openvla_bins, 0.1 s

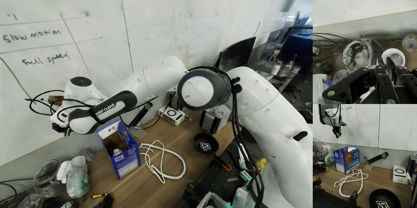R -454 148 641, -53 66 52, 70 0 72, 7. Camera 836, -3 -80 -60

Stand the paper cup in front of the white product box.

128 128 128 128 128 128 23
